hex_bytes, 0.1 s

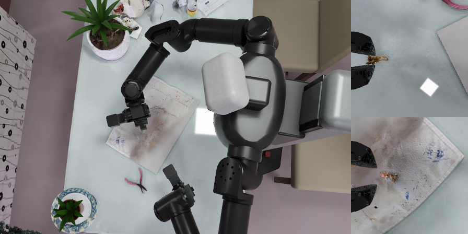R -152 1476 216, -2 100 0, -26 -1 97, 31. L 36 1489 -102, 2 100 0, 86 -2 51, 17. Camera 1535, 0 99 16, 100 0 0

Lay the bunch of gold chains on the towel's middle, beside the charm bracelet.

7468BE7C27FC8109199BC8E383877E80180A741FFF
